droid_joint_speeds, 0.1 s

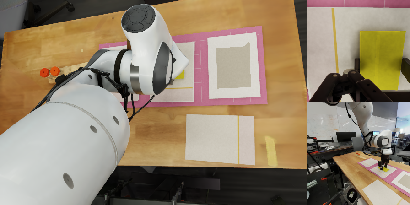R joints -6 42 0 -103 -1 145 85, 646 -66 16, 1 0 -100, 100 -1 1, 59. Camera 425 -196 706, 15 26 -95, 2 -96 -26

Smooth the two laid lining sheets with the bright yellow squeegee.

[-0.01, -0.12, 0.00, -0.24, 0.00, 0.12, -0.01, 0.78]
